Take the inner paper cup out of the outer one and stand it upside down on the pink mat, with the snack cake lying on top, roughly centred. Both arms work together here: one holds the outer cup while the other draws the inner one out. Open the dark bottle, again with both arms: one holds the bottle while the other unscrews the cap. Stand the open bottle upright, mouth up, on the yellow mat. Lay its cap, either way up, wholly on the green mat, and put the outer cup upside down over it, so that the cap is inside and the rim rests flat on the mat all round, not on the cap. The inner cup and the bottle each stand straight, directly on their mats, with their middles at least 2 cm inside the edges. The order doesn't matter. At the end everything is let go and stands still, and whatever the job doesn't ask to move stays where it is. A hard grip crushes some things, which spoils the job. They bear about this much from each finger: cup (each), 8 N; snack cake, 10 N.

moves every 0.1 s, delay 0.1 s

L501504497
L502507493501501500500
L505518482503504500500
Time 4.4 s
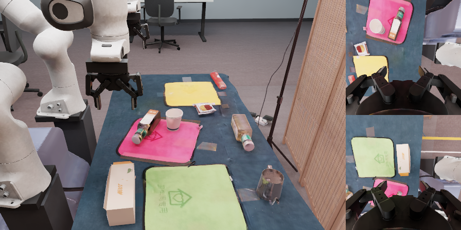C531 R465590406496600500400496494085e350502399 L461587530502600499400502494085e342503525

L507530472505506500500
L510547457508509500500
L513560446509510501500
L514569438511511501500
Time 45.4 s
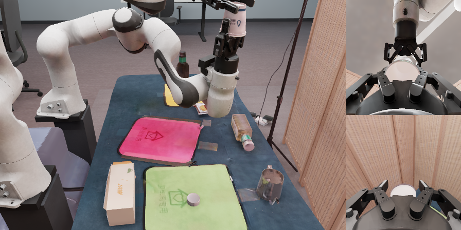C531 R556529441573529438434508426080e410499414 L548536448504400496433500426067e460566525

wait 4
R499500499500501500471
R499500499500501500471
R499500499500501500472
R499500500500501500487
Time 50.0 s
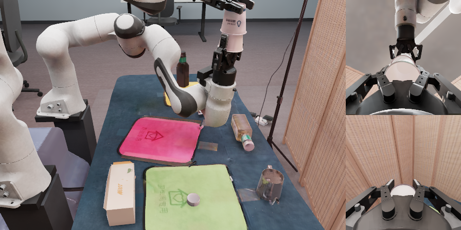C531 R555529441572529437433508427050e411499414 L548547449506400496434499425072e460571524

L498502499
hold
hold
L500498501
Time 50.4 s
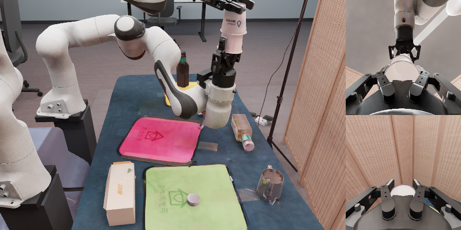C531 R555529441572529437433508427050e411499414 L548548449504400496434500425072e460572523

L500498501
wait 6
L500498500500501500491
L500499500500501501491
L500499500500501501492
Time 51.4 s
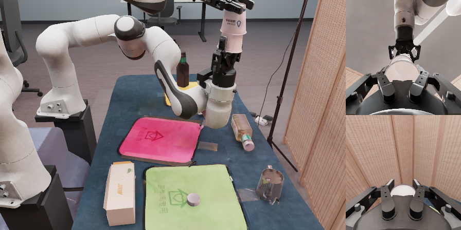C531 R555529441572529437433508427050e411499414 L548548449504400497434500425067e460572523

hold
hold
hold
hold
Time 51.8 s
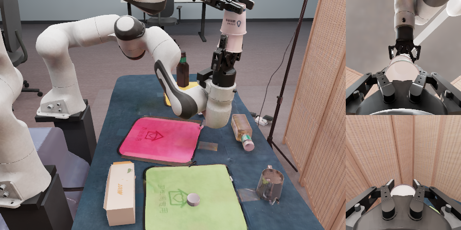C531 R555529441572529437433508427050e411499414 L547547449504400497433500426063e460572523

hold
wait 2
L501500500
L501501500
R500499499 L501503500
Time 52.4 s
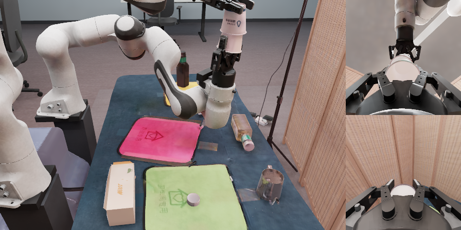C531 R555529441572529437433508426050e411499414 L547548449505400497433499426063e460572523

R500498499 L500506500
R500494499 L500510500
R500491499 L500514500
R500487497 L500516500
R501484495 L500517500
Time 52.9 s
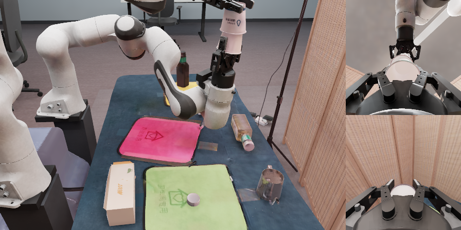C531 R555528441572529437433508426050e410499414 L547549449505400496433499426063e460573524

R502485485 L500516500
R503487476 L499514500
R504491464 L499511500
R503494454 L498509500
